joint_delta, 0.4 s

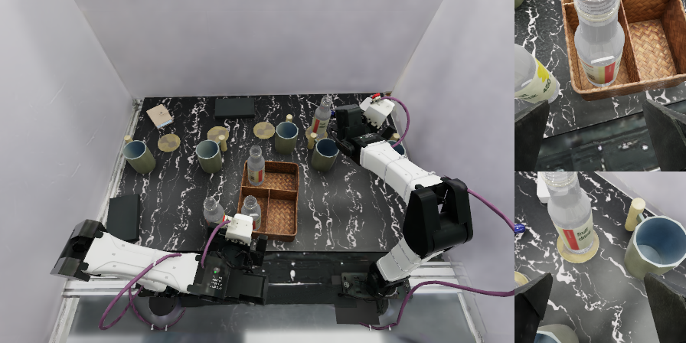R joints 17 96 70 -13 55 35, 442 -308 179, 65 -67 -35, -71 -70 2, 90. L joints -99 69 49 -63 -66 -80, 108 93 156, 89 -19 -41, -22 -97 -3, 91. Camera -98 44 853, 50 1 -86, 1 -100 -1

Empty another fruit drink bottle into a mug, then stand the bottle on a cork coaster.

R500500500500500500501 L463500446532422463501
